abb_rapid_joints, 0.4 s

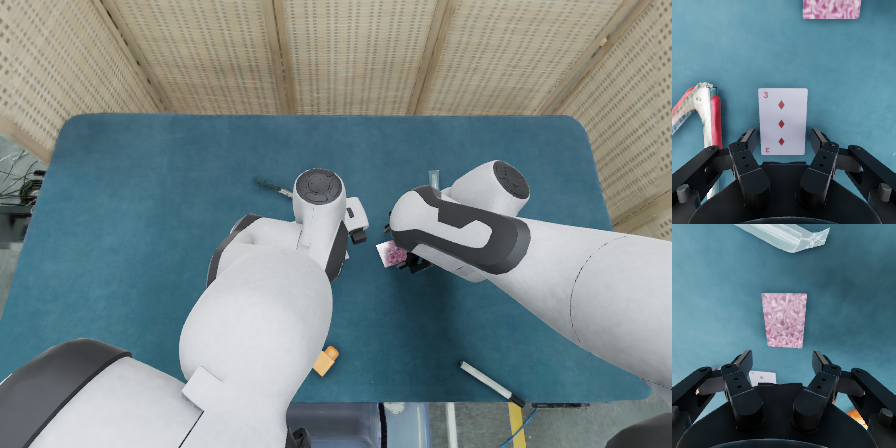R joints -17 24 25 -129 24 149 7, 524 -124 58, -3 37 -93, -92 -37 -12, 72. L joints -46 31 22 -124 -23 151 16, 512 38 16, -1 1 -100, -92 -39 0, 66. Camera 248 2 856, 37 1 -93, 6 -100 2
T_ROB_R: MoveAbsJ [-16.9,23.7,24.9,-129.5,24.2,149.4,6.7], vmax, fine, tool0;
T_ROB_R: g_MoveTo 71.9;
T_ROB_L: MoveAbsJ [-46.1,31.0,22.0,-124.3,-23.3,151.0,15.7], vmax, fine, tool0;
T_ROB_L: g_MoveTo 66.1;

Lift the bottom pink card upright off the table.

T_ROB_R: MoveAbsJ [-1.6,24.0,13.2,-129.4,4.2,153.6,28.9], vmax, fine, tool0;
T_ROB_R: g_MoveTo 72.2;
T_ROB_L: MoveAbsJ [-36.5,26.1,14.2,-127.2,-33.1,152.9,27.6], vmax, fine, tool0;
